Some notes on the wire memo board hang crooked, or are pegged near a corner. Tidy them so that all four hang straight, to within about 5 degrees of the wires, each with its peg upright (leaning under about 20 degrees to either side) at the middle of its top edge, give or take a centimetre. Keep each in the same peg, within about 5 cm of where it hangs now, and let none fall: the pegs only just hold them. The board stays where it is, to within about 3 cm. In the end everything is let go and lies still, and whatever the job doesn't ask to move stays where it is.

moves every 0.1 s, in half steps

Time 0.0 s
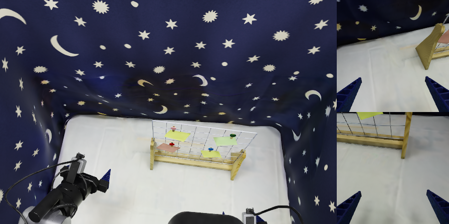C563 R571785287493560580600501508104e581719169 L442754322529557577594496467104e414728207

L504502501e500500502
L511508505498500500500e496502509
L524516510496500499500e493504521
L538522515494500499500e489506530
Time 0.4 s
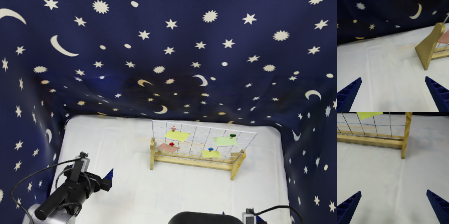C563 R571785287493560580600501508104e581719169 L444756323529558576594496467104e413729208

L547528517492500498500e487506540
L553532518494500501500e485504546
L558534517493500503500e484504550
L562532514e485502554
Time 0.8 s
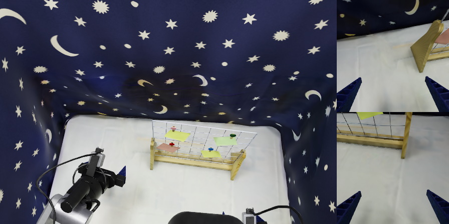C563 R571785287493560580600501508104e581719169 L456763327527562573595494469104e410729219

L560528514499500504500e485498556
L559526512501500506500e487496558
L559522510503500505500e486494560
L554518508507500506500e487490557
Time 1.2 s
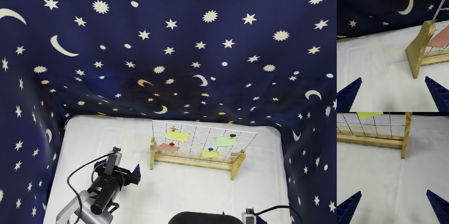C563 R571785287493560580600501508104e581719169 L466767330524562575596497472104e407729229

L549514503509502506500e487486555
L543508500509502504500e488484551
L537504498512502503500e490482545
L531502497512504501500e491482539
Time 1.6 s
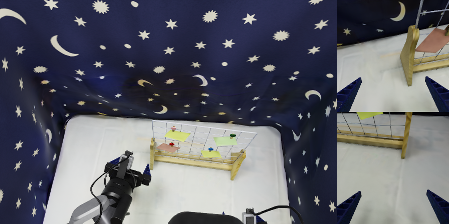C563 R571785287493560580600501508104e581719169 L474768331522556580596502472104e405725240

L526500494512504501500e490482535
L522498495512504501500e493484531
L518500494508504500500e495486523
L512498494506502499500e496490518
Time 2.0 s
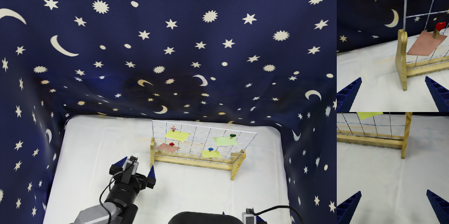C563 R571785287493560580600501508104e581719169 L479768330525549584595504470104e403722245

L505498497e498494510
Le499498504
hold
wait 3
L510502502507500504500
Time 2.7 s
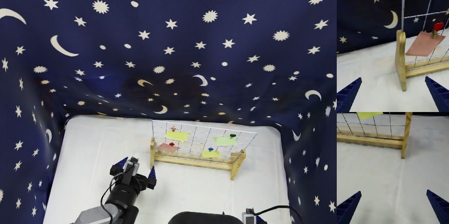C563 R571785287493560580600501508104e581719169 L480767330524546585595506470104e404723246

L518506504513498505500
L540520503521496507495
L554526508532494512495
L567534505532494513488
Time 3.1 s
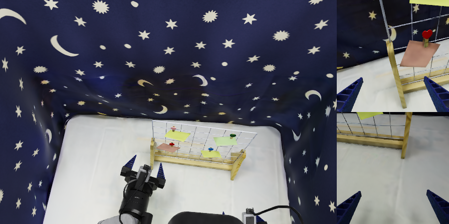C563 R571785287493560580600501508104e581719169 L489769332519528594595518475097e416735243

L568538507532494513491
L568534509534494512495
L561534510534494514500
L543526508524496512500
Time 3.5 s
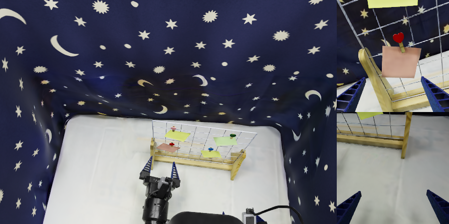C563 R571785287493560580600501508104e581719169 L502774334513505599594531486090e435746242

L528518504516498510500
L512508503507498504500
L504506499
hold
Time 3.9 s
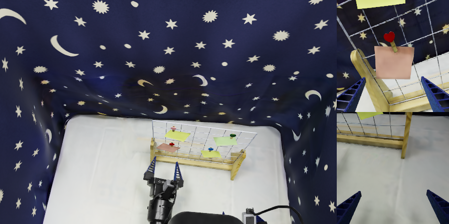C563 R571785287493560580600501508104e581719169 L505775335512500599593534488090e440748243

hold
L502500509
L504500519
L509492539500500498500
L515488551501502496500
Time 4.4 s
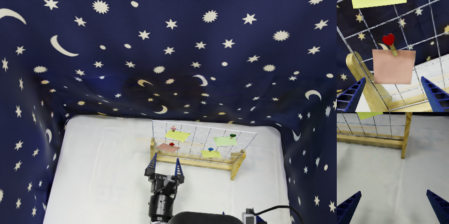C563 R571785287493560580600501508104e581719169 L506775340513500599593533488090e442747246

L512490546
L505498534
L503500521
L503500515
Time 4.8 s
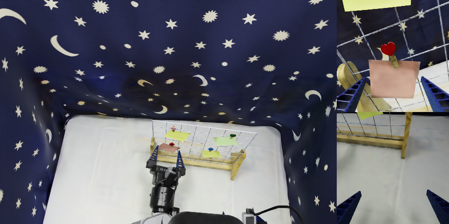C563 R571785287493560580600501508104e581719169 L507774346513500599594533488090e443747250

L503500507500500500480
L501500502500500500480
L501500502500500500490
L501500502500500500494
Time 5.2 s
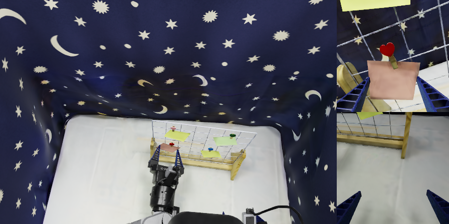C563 R571785287493560580600501508104e581719169 L507774347513500599594533488077e444747251

L502500500498500500494
L502500500499500498494
L500500500500500498504
hold
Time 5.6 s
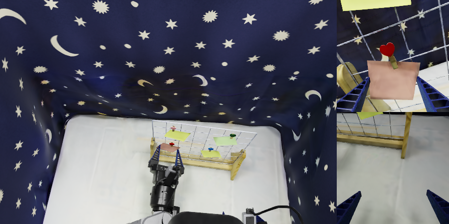C563 R571785287493560580600501508104e581719169 L507774347513500599594532488077e444747251

hold
hold
L500500498494500501500
L500500498488500499500
L502500499489500485500
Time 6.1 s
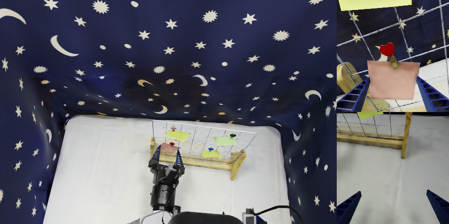C563 R571785287493560580600501508104e581719169 L507774346513504599594532486077e443747250

L505500497490498473500
L505500497492496465500
L508500500494496462500
L508500502501498467500
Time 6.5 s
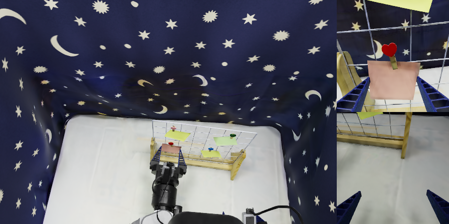C563 R571785287493560580600501508104e581719169 L509774346512506599599504487077e444747249

L506500501509500471500
L504504501510500482500e507498514
L504504501510500492500e508496518
L504500501507500497500
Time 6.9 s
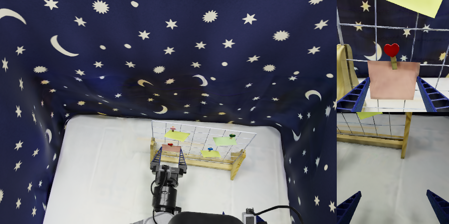C563 R571785287493560580600501508104e581719169 L509774346512498599599493488077e446747250

hold
hold
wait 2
R497502503e505506505
R491510514494500501500e516522520
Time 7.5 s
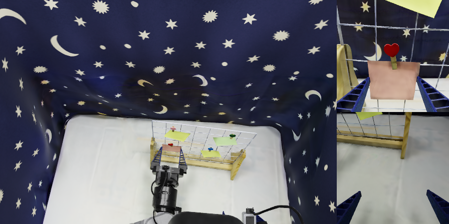C563 R571785287493560579600502508104e582721171 L510774346512498599599493488077e446747251

R484518525490498498500e528540539
R489512540491502494500e538550556
R501508549492508492500e542554569
R514492557498512489500e540550575
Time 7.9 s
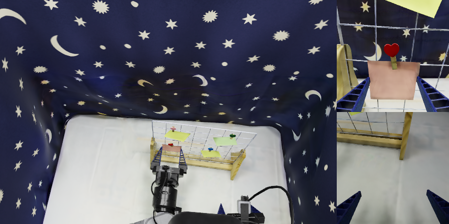C563 R571788296500566575600497502104e589730182 L510774346512498599599493488077e446747251

R524482555501514486500e537540572
R524478547505514487500e529530562
R516482530506510493500e518516539
R504494511e507506516
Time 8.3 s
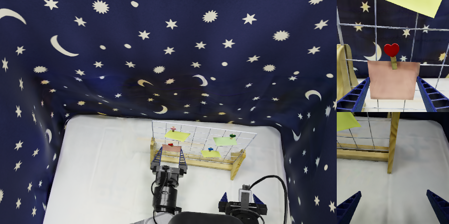C563 R575784303511564576599491493104e594735192 L510774346512498599599493488077e446747251

hold
hold
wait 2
R495504503e504502509
R485514511498500500500e515510532
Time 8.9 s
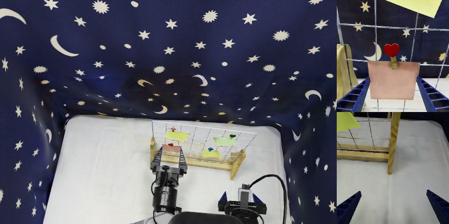C563 R575785304512564576599491493104e595736195 L510774346512498599599493488077e446747251

R478522524498502500500e527516560
R480522534499504496500e536516584
R490518543502506490500e537512597
R503508548507506485500e536504601
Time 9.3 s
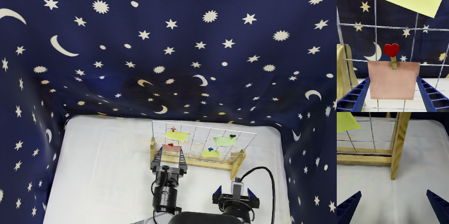C563 R573789311518563576598487487104e602739211 L510774346512498599599493488077e446747251

R516498547510508484500e532496592
R521490542511508486500e524492573
R516490528509504490500e514492544
R507496512503500495500e506496518
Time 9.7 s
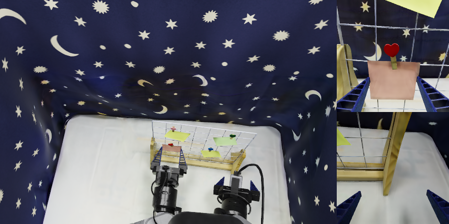C563 R576788318527556578596479482104e606738224 L510774346512498599599493488077e446747251

hold
hold
hold
hold
R500502500505498505500 L500500502500500500514
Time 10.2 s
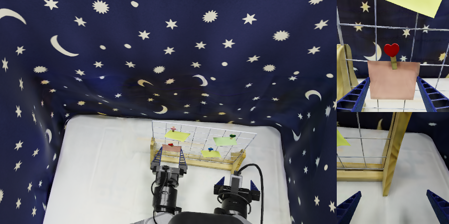C563 R576787319526555579596480482104e607737224 L510774346512498599599493488079e446747251

R500502500510496509500 L500500502500500500512
R505506495519492515460 L500500500500500500507
R505508495526490522460
R509514490517492516463 L498500489
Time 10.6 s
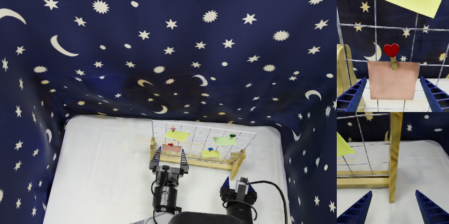C563 R576788319515545588599496486064e612733217 L510774346512498599599493487088e446747251

R508510494512494511482 L497500479
R505504497507498506494 L497464467500500510500
R507504497 L499426461501500523500e463494490
R502500500 L504398472501500521500e471492502
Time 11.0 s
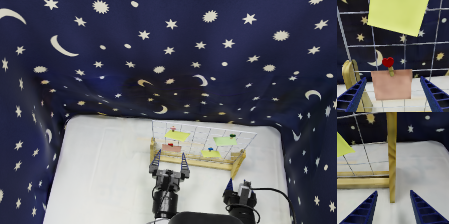C563 R577789318511542590599500488052e613731214 L510767340512499599599502488088e442747248

L510390484501500523500
L510386494503500521500
L507388496504500519500
L504414499502498511500
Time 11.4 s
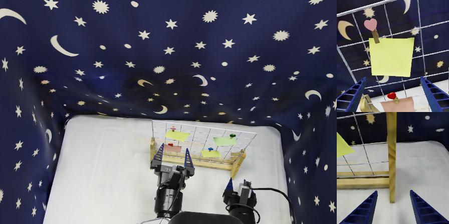C563 R577788318511541590599500488052e613731214 L512743338513500599597521487088e441746251

L504438501501498502500
L500470502
L498490501
hold
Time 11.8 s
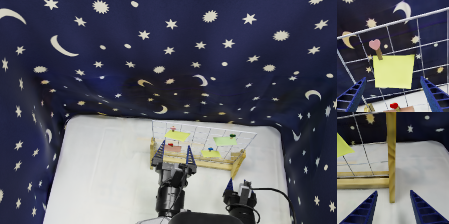C563 R577789318512542590599500487052e613732214 L513737338512500599597522488088e443746253

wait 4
R500504508500500500495 L502500511500500502500
R501506515500500500495 L505500524501500504500
R501510533500500500481 L508498535501502504500
R501514548498500501483 L509500539501502504500
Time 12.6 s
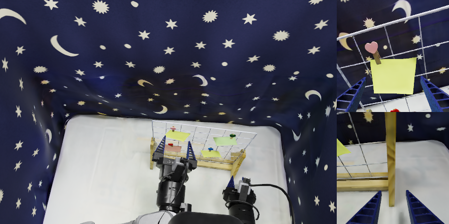C563 R577791323512543590599499487036e612733217 L514737343513500599596525488088e443745255

R502516552500498500492 L503498530
R505516550 L502500517
R505514534 L503500507
R501506523 L503498503
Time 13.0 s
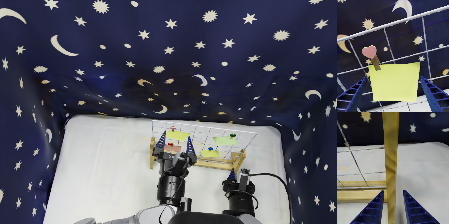C563 R578794331512542590599499488032e610735223 L514737346513500599596526488088e444745258

R498502510500500502477 L504500501500500500479e499494512
R499500504500500502477 L502500500500500500479e499494512
R500498502500500500489 L502500500500500500488
L500500500500500500493
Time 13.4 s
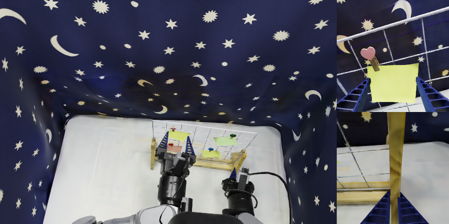C563 R578794331511543590599500488013e610735224 L514737346513500599596525488074e444744259

L500500500500500500493
L498500500500500500493
R501498502500500500506
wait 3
L500500498494500499490
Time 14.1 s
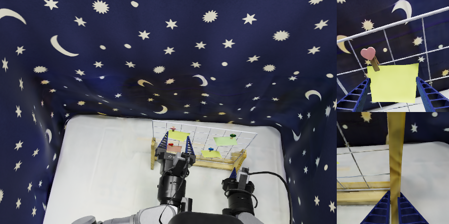C563 R578794332511543590599500488013e610735224 L514737346513501599596525488074e444744259

L500500498490500500490
L504494499489500485490
L509490498488498471490
L502490499491498467490
